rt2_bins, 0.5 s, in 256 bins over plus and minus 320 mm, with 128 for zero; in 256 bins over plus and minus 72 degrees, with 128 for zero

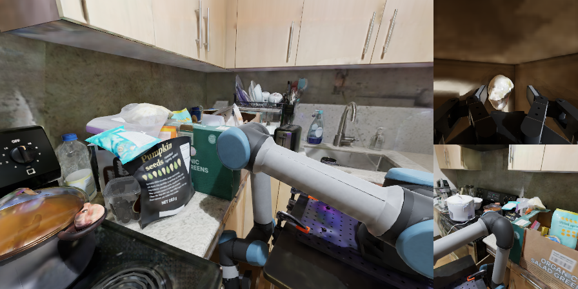R 366 209 86, -35 42 -84, -15 86 49, 64. Camera 220 575 885, 50 -81 -31, -85 -53 1

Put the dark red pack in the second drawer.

0 131 130 143 144 126 124 106
